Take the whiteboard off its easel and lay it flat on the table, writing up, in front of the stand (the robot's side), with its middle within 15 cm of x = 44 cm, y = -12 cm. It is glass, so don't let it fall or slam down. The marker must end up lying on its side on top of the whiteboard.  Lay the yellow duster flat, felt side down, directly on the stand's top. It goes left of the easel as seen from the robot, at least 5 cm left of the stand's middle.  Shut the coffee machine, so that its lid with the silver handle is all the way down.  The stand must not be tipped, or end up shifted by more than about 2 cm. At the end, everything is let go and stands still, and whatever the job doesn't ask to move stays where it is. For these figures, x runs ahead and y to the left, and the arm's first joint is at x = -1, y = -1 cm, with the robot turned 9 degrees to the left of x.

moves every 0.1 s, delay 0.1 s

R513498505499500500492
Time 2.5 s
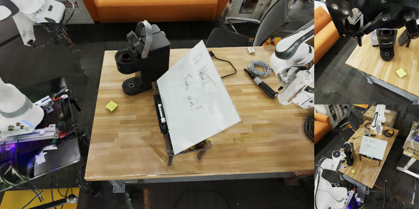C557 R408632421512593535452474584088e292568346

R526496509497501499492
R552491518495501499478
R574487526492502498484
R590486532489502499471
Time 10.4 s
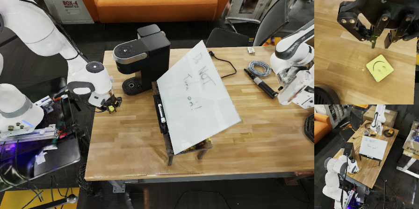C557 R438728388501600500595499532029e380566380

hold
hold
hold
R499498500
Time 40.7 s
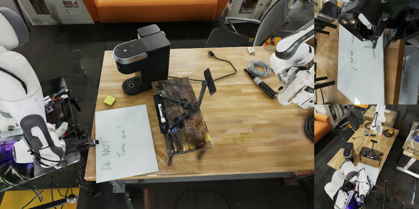C557 R421733343564567537569428512024e387575354

R491468500497500520511
R498462504496500520522
R506457509498500514514
R510456512499500509526
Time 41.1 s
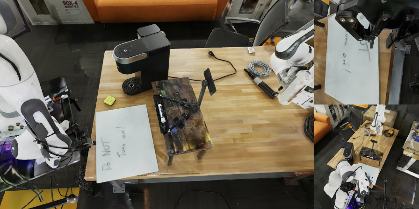C557 R417730341548581534582445515042e381568359

R507459510500500507517
R506461509501500506529
R506463510501500506522
R505470510501500503512
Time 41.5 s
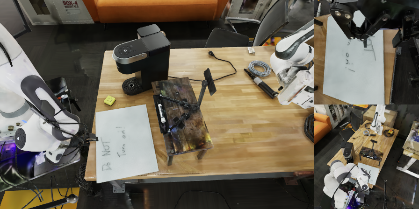C557 R419722342537587531588456516071e371561364

R503477510
R501483510
R499488509503499498500
R499489509503499498500
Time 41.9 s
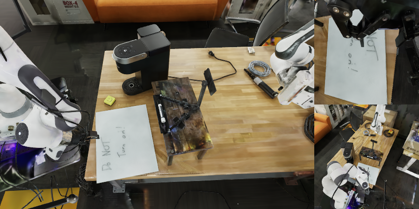C557 R421718342535589530590459516079e366559365

R501490507503499498500
R502491506502500498500
R502494503
R501497502
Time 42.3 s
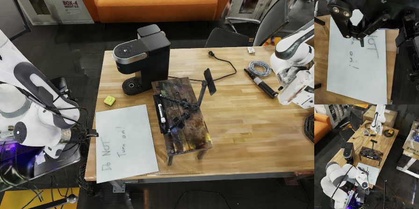C557 R420716344535588532589458516079e363558364

hold
hold
R500502500
R501502500
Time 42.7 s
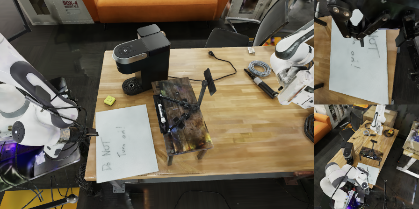C557 R420715344536587532589457515079e362557364

R501502500
R501502500
R501502499
R500502499
R500502499
R500502499
R500503500e504502500
R501503503500497502500e505502502
R501504508500495504500e506502503
R502505514499492506500e507502506
R504506520498490508500e509503509
R505507525496487510500e510503512
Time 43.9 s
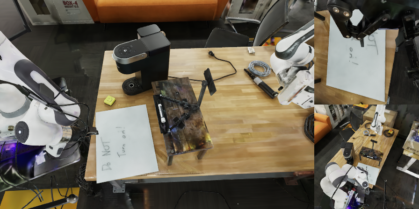C557 R420716347531588535590461520079e362557365

R506508528494485512500e512504514
R507509529491484512500e512504517
R509509531489483511500e513504519
R511508533487482510500e513505520
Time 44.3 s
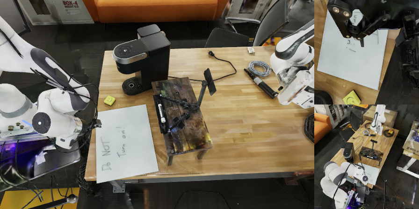C557 R420718357514592536589472536079e364558368

R513508536486481509500e512505521
R516507539485480507500e512505522
R518506542485480504500e511505522
R519506545486480502500e510506523
